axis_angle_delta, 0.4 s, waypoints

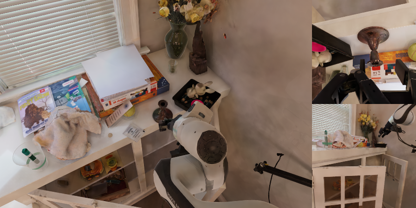R 572 -343 517, 61 -36 -71, 51 86 0, 52. Camera 307 4 1153, 45 -43 -78, -69 -72 1

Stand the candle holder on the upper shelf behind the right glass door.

position: 3.6 -1.8 -2.1; rotation: -0.47 -0.88 0.01 4.7; gripper: 5.2
